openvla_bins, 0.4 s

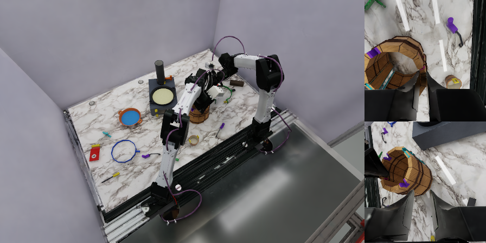R 150 -184 1088, -85 50 16, -17 -55 82, 34. L 115 -62 1017, 47 38 80, 37 74 -56, 11. Camera 940, 0 -53 -85

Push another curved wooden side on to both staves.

128 128 128 128 128 128 103 128 128 128 128 128 128 1
